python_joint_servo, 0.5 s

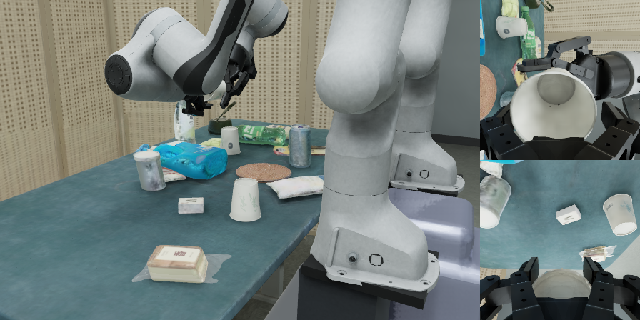R joints 5 -4 17 -140 64 131 16, 423 51 230, -5 69 -72, -100 -7 0, 47. L joints 2 -3 10 -148 -77 95 11, 410 88 274, 7 -98 -18, 1 -18 98, 85. Camera -196 990 428, 48 -83 -30, -86 -50 0
right.servo_j([0.088, -0.063, 0.301, -2.444, 1.119, 2.291, 0.286])
right.gripper.move(0.047)
left.servo_j([0.029, -0.046, 0.170, -2.588, -1.352, 1.653, 0.189])
left.gripper.move(0.085)

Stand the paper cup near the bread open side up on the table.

left.servo_j([0.015, -0.019, 0.156, -2.562, -1.368, 1.685, 0.181])
